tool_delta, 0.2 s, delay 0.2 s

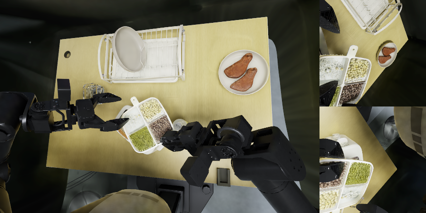R -122 566 -49, -78 62 -12, -48 -45 75, 6. L -253 555 67, 74 65 17, 50 -36 -78, 92. Camera 852, -23 97 12, 97 23 0

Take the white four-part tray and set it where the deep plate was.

R473505475491494506494 L500500500500500500499
